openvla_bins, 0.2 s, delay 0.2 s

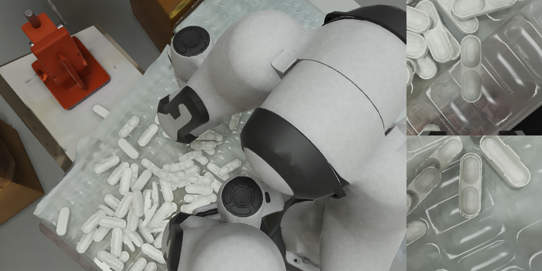R -10 -96 1010, 4 27 96, -46 -85 26, 31. L 78 174 949, 5 26 97, 97 -24 2, 34. Camera 1088, 0 -30 -95

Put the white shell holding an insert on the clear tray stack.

126 130 131 128 128 128 109 128 128 128 128 128 128 109
